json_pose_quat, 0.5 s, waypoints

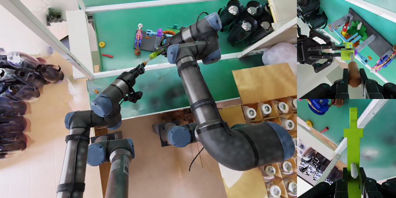R 487 -193 283, 5 66 -75, -79 -43 -43, 18. L 397 -80 339, 62 -61 -49, 6 67 -74, 19. Camera 140 -14 994, 13 -11 -99, -18 -98 8
{"right": {"position": [0.487, -0.193, 0.283], "rotation": [0.327, -0.835, 0.422, 0.134], "gripper": 0.018}, "left": {"position": [0.397, -0.080, 0.339], "rotation": [0.311, -0.106, 0.858, -0.395], "gripper": 0.019}}

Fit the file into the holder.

{"right": {"gripper": 0.000}, "left": {"position": [0.408, -0.090, 0.331], "gripper": 0.000}}
